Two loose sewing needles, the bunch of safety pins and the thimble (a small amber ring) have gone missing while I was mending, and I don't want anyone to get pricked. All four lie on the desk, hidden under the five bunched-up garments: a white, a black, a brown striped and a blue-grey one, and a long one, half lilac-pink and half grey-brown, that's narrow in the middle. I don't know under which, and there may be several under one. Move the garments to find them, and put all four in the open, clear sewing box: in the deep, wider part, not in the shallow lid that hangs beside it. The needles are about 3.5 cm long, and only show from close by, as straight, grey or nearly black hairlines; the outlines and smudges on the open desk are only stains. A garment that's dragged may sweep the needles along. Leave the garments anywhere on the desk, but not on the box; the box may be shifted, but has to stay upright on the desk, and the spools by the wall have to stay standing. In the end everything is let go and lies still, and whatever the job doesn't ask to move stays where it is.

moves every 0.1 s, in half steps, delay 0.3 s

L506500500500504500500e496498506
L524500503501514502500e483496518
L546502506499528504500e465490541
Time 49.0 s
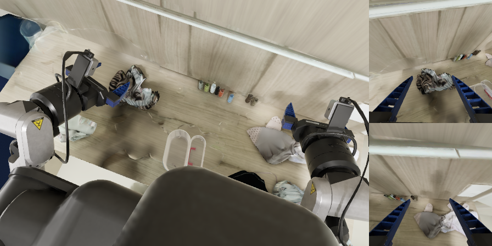C575 R587660303517559579598501478102e569653195 L451663328546559567583499444102e416652226

L565504506500540506500e450482560
L570508501497548509500e440472574
L567514493494552514500e436460588
L553520489493554519500e434446595
L533526485490554522500e436432596
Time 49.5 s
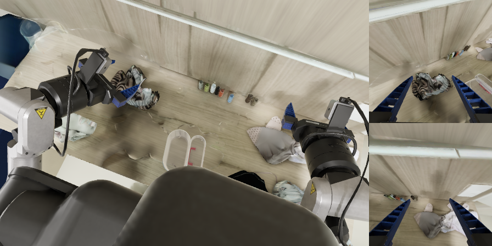C575 R587660303517559579598501478102e569653195 L461664329558561555568501427102e410649233

L507526489490548526500e443418596
L484522495490540528500e450410587
L463518502490530528500e459404576
L447510511490522526500e468404565
L440502515492516526500e477410554
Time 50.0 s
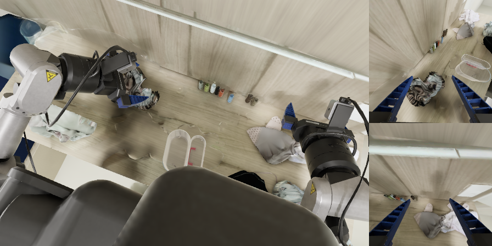C575 R587660303517559579598501478102e569653195 L470669325563575521528503404102e394633256

L443494518494510521500e485422538
L454492515497506516500e492442526
L470494512499502509500e496464514
L489498506e498486507
hold
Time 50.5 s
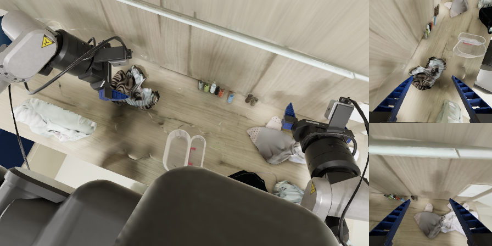C575 R587660303517559579598501478102e569653195 L457671327548588505511500401102e388612269

hold
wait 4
L502502499501502502500e501498504
L508508498501508504500e506498511
L517514494502516508500e513500521
L523522493503526510500e518500530
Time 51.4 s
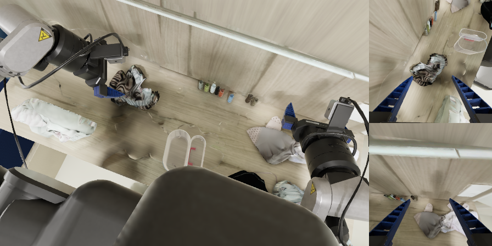C575 R587660303517559579598501478102e569653195 L454670328545589504510500401102e388608272

L526526490504534513500e525496538
L526530490506538517500e528494541
L523528493508542518500e531490545
L515526495509544520500e533484544
L506526498510544524500e535480543
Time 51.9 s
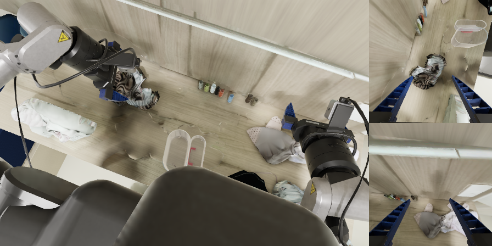C575 R587660303517559579598501478102e569653195 L459675327538592499490503401102e391607277

L497522505510542526500e534476541
L490516509510540526500e533474538
L483510514510536524500e529472533
L480506515508532525500e528474527
L478502517507526521500e524476522
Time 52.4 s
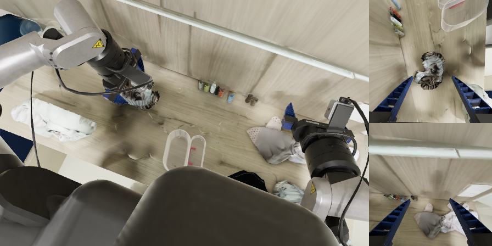C575 R587660303517559579598501478102e569653195 L461682327518598496452505412102e399603288

L485500513505520515500e518482515
L490500507503512510500e509488508
L495500504501504504500e503496503
hold
hold
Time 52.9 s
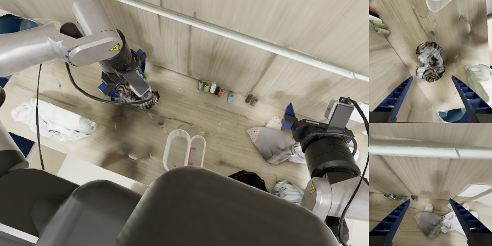C575 R587660303517559579598501478102e569653195 L457683330500600500432500427102e405598293

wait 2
L498512501
L497524499
L499532496
L499534496
L499530496e506498504
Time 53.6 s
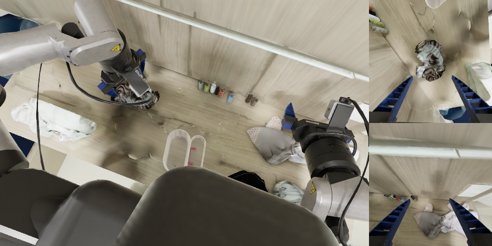C575 R587660303517559579598501478102e569653195 L457684331500600500432500427102e405598294

L499530496e506494506
L498528501
L500528500
L501528497
L499530496
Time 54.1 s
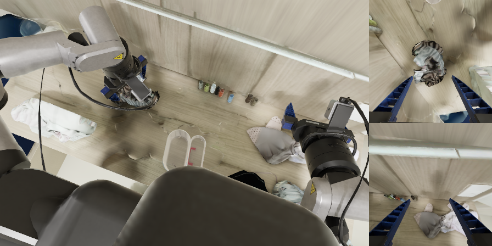C575 R587660303517559579598501478102e569653195 L456692330500600500432500427102e406599294

L499532498
L501532497
L501528496
L499528496
L499530498
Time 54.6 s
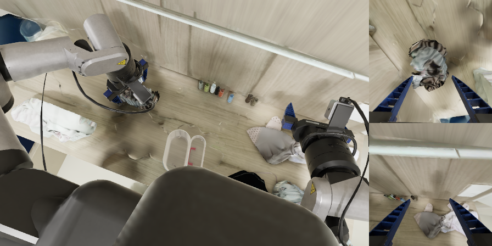C575 R587660303517559579598501478102e569653195 L456699331500600500432500427102e408603295

L499532498
L501528496
L499528496
L501530496
L501530496
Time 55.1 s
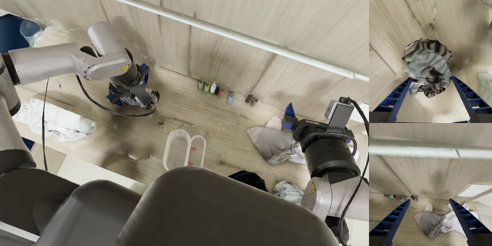C575 R587660303517559579598501478102e569653195 L456705331500600500432500427102e409606295

L501528496
L499518498
L499516498
L499518498
L499520496
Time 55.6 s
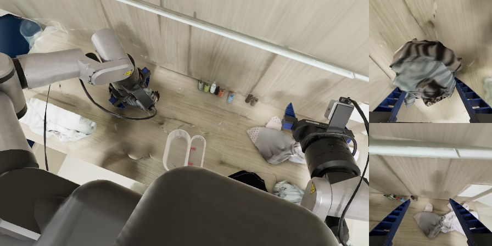C575 R587660303517559579598501478102e569653195 L456711331500600500432500427102e411610295

L501518496
L501518497
L501516497
L499512498
L499508498500500500460
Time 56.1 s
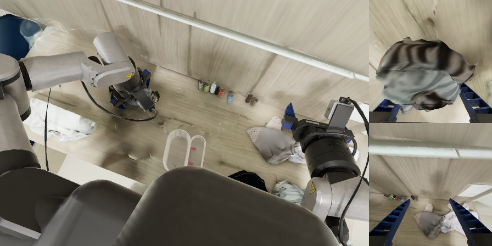C575 R587660303517559579598501478102e569653195 L456715331500600500432500427102e412612295

L499504498500500500460
L501502496500500500460
L501502497500500500460
L501502496500502500460
L501502497500502500460
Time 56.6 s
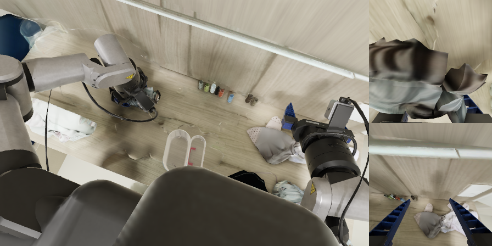C575 R587660303517559579598501478102e569653195 L456717331500600500432500427068e413613295

L501500497500500500460
L500500500500500500460
hold
L500488500500500500460
L500476500500500500460
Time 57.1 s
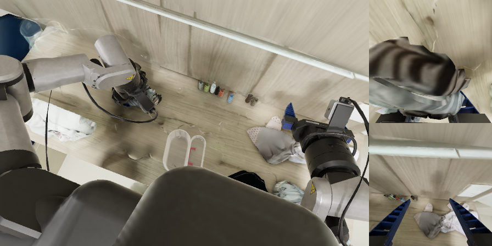C575 R587660303517559579598501478102e569653195 L456717330500600500432500427060e413613294

L501468502500500500460
L502474506
L502486506
L501494504
L501494504
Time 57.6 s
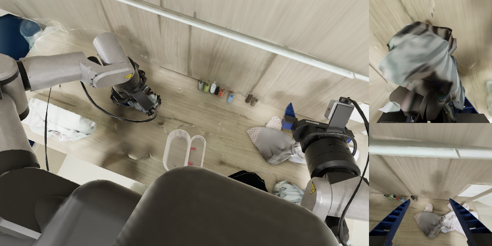C575 R587660303517559579598501478102e569653195 L456713330500600500431500427058e411611295

L501494504
L501496504
hold
hold
hold
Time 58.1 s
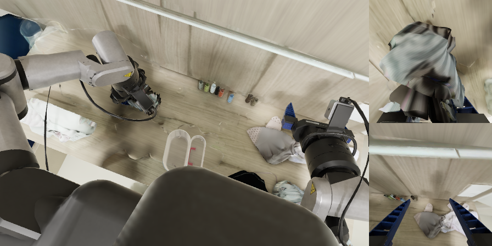C575 R587660303517559579598501478102e569653195 L456712330500600500431500427058e411609295

L492468507e490480501
L476400516e468436498
L464348520e453404490
L471368514e460418486
L487438504e480462492
L497488499
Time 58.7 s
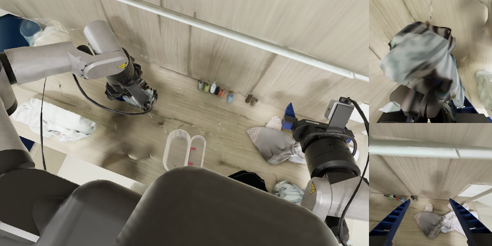C575 R587660303517559579598501478102e569653195 L453700331499600499432499427058e408604294

hold
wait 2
L483512512502494499490e494502496
L435534546510478497490e480506483
L357556586521462500490e465508469
L281562602530452507490e455506458
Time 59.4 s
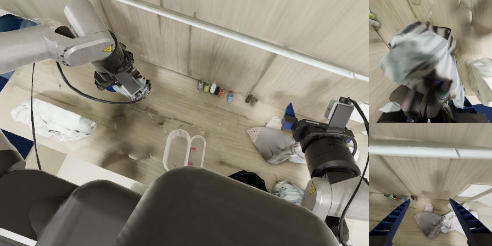C575 R587660303517559579598501478102e569653195 L450688333500600501432501426058e402595291

L239548590534454514490e457504457
L247522563530464520490e462500462
L321504532520478517490e477498474
L423500510509492508490e490498489
L484502501
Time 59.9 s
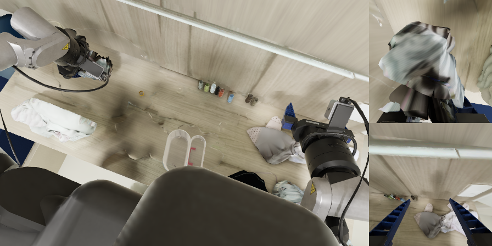C575 R587660303517559579598501478102e569653195 L407699354493597522457517411058e395596285

hold
hold
hold
hold
hold
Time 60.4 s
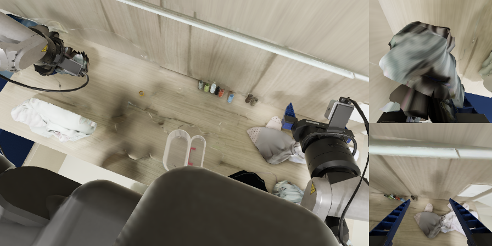C575 R587660303517559579598501478102e569653195 L391699357486595528462521410058e393596282

hold
L499508498
L499514498
L499516498
L498514501
L498512501
L500510500
L500510500
L500510500
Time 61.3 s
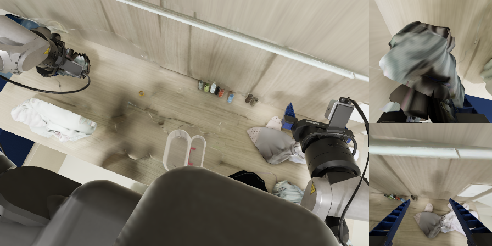C575 R587660303517559579598501478102e569653195 L391702357486595528462521410058e393598283

L497510499
L497510499
L497510499
L500510500
L500508500500500500526
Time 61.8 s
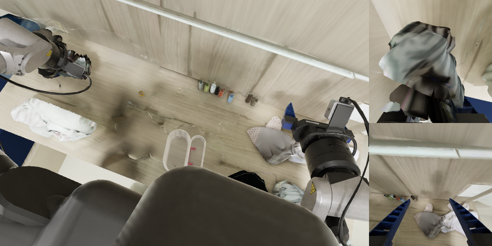C575 R587660303517559579598501478102e569653195 L391704357486595528462521410058e394600283

L500510500500500500526
L497510499500500500521
L499510498
L499506498500500500519
L499504498500500500519
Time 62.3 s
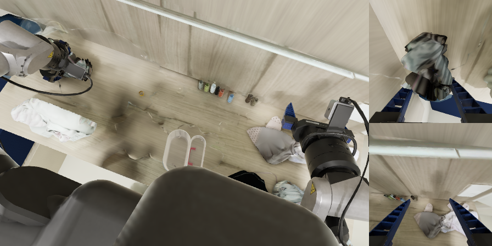C575 R587660303517559579598501478102e569653195 L391707357486595528462521410082e394601284

L499502498500500500511
hold
hold
hold
hold
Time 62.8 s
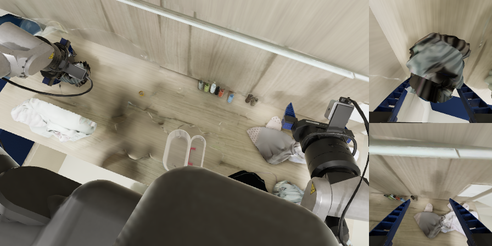C575 R587660303517559579598501478102e569653195 L391707357486595528462521410101e394601283

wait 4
L497478505e498488501
L495420516500496500500e488454495
L493348525e479414486
L500296527e474388473
L504290507e477386461
L510320491502504499500e484404457
L508382487e491440467
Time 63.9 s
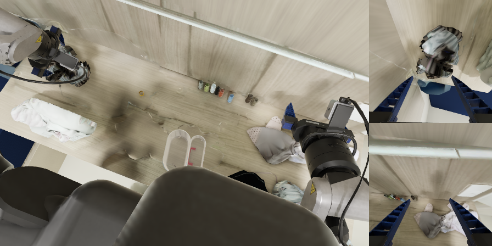C575 R587660303517559579598501478102e569653195 L389683358486595527464520409101e392590281

L504450494e495476485
L504488499
hold
hold
hold
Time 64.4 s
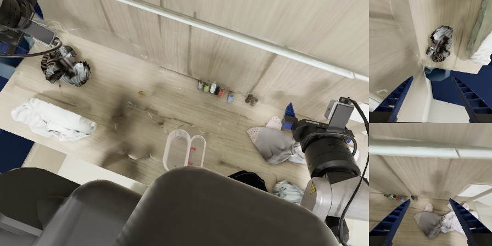C575 R587660303517559579598501478102e569653195 L390657357486595528463521410101e389574275

L508510499e501504504
L531538498494500496500e506522517
L564578496489500491500e513544534
L594610491486500488500e524564549
L621628484484502488500e537576557
L645636474482504489500e551584561
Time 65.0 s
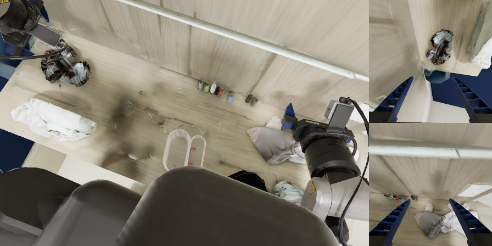C575 R587660303517559579598501478102e569653195 L397665356489596524464519409101e391580279

L661634465480506490500e566586563
L669624456481510493500e577584557
L664608449484512497500e583576549
L652590445486512496500e581566537
L626568449491510499500e574552527
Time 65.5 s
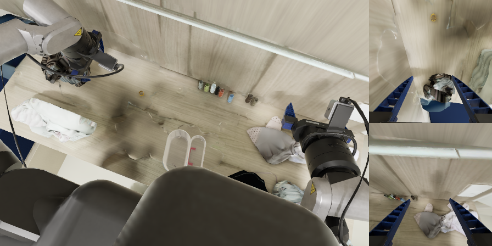C575 R587660303517559579598501478102e569653195 L429695350497599510463508408101e401596291

L596548459494508500500e559536519
L557526475496508499500e539520511
L521510493e516508505
L503500503
L501498504
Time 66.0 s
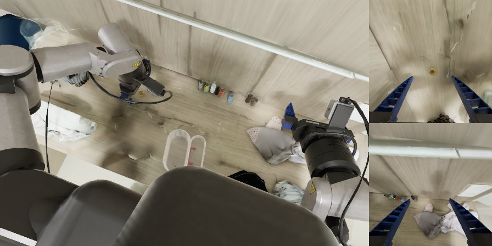C575 R587660303517559579598501478102e569653195 L461714337500600500455500411101e419611298

L501498504
hold
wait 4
L496504501500500500483
L494508502500500500483
L492512501500500500472
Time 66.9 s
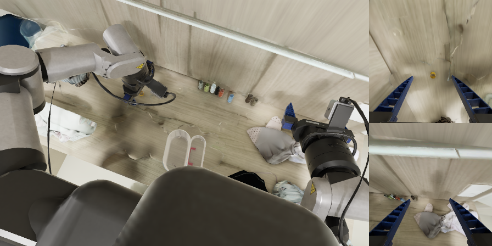C575 R587660303517559579598501478102e569653195 L462715337500600500454500411101e420611299

L491514499500500500480
L491512499500500500471
L493512498500500500480
L493518498500500500482
L495522497498500501492
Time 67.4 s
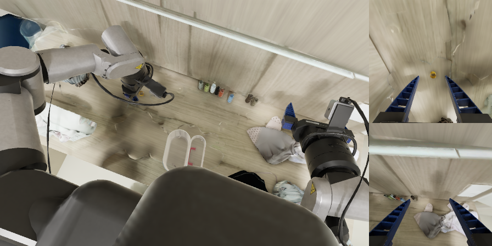C575 R587660303517559579598501478102e569653195 L461717337500600500454500411058e421612299

L497518497
L499514496
L499514496
L497512497500500500460
L499506498500500500460
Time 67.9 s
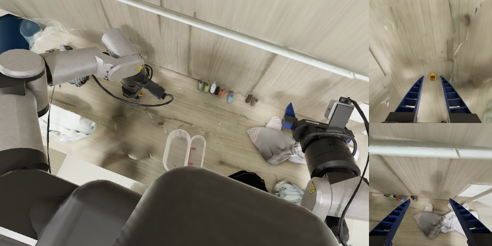C575 R587660303517559579598501478102e569653195 L460720338500600500454500411041e422614298

L497502499500498500473
L499502498500498500484
L499502498500500500484
L499502498500502500484
L499490498
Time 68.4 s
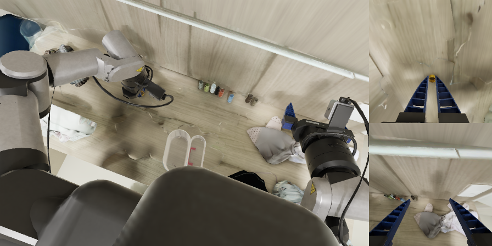C575 R587660303517559579598501478102e569653195 L460722337500600500454500411016e422615298

L499478498
L498476501
L501472504
L503468501
L503476503
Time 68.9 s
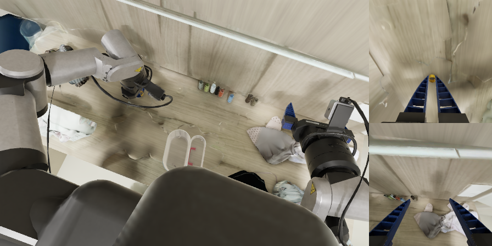C575 R587660303517559579598501478102e569653195 L460720337499600500454500411016e421614298

L503490503
L501496502
L501496502
L501496502
L503496501
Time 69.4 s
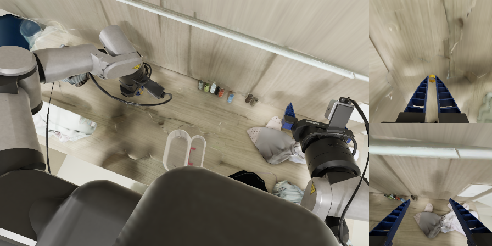C575 R587660303517559579598501478102e569653195 L460716337499600500454500411016e419611298

L503496501
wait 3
L507498496e503500501
L524492482e505496503
L543484465497502499490e508492506
L560476445e511488507
L566470432e513486508
L567464420498504501490e514484510
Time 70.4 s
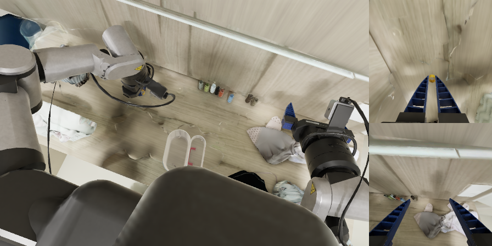C575 R587660303517559579598501478102e569653195 L463714335500600500455500411016e419610299

L559462416e516484510
L553462416500506500490e516484510
L539464420503506501490e513484508
L529468432e513486506
L519476448e508488506
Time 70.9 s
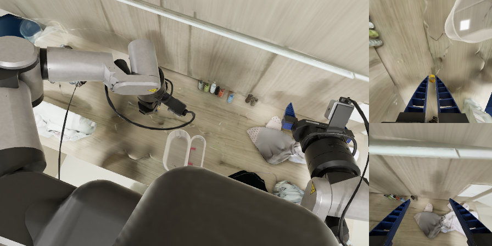C575 R587660303517559579598501478102e569653195 L480704314500600499454499411016e422606301

L510486467e505492503
L504496486e503496501
hold
hold
hold
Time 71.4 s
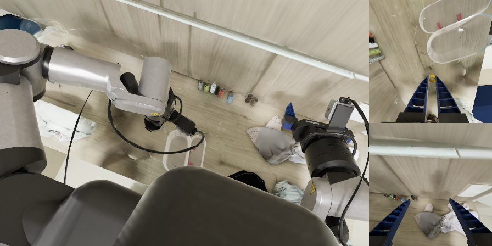C575 R587660303517559579598501478102e569653195 L484699303499600500453499412016e425604303

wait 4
L511500488e509500503
L538496461501500497490e535498510
L561492428e562494516
L564492412499506498490e579490517
L548492421500508500490e578486513
L527494447e555488508
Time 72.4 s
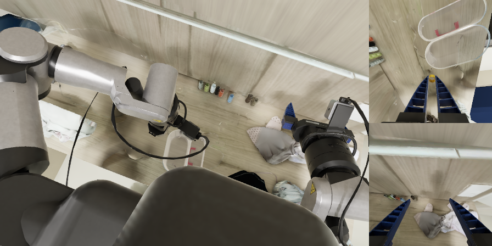C575 R587660303517559579598501478102e569653195 L489699298500600500454500411016e429603304

L510498478e524494503
L500500494
hold
hold
hold
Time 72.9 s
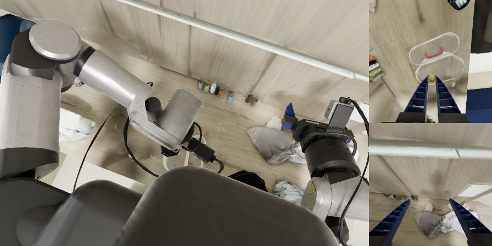C575 R587660303517559579598501478102e569653195 L497697285500600500451500413016e442602306

hold
L503526501498498501490e508516498
L503586503e516552491
L495634497e521582481
L484620488499500504490e516572478
L487558492e506538487
L496514495
hold
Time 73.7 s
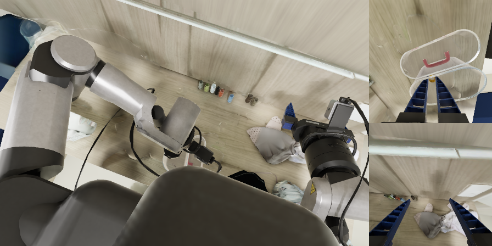C575 R587660303517559579598501478102e569653195 L498714285500600500451500413016e444610304

hold
hold
L500502500500500500514
L500502500500500500509
L500500500500500500507
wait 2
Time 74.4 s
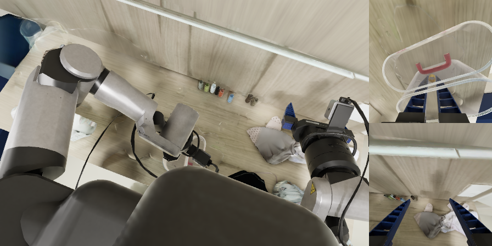C575 R587660303517559579598501478102e569653195 L497719284499600500451500413025e445614303

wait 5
L503472501e496482506
L505412503500498500500e487446517
L506362506e480414523
L504380505501502497500e480422517
L501442504e490462507
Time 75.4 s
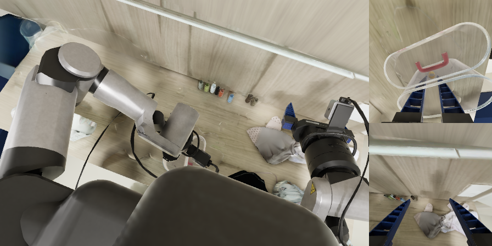C575 R587660303517559579598501478102e569653195 L496712284498600499452498412025e444611304

L499486503
hold
hold
hold
L495498504e494498500
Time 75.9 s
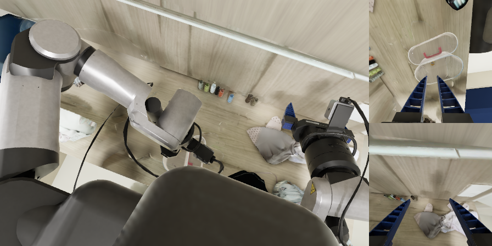C575 R587660303517559579598501478102e569653195 L497697284499600500451500413025e440600306

L481498512e479494500
L461498521498498501500e457488497
L440496528e437482493
L421496534495496504500e420476488
L407492536494494502500e407470479
L396488536496492501500e397462468
L385484529496492501500e395456456
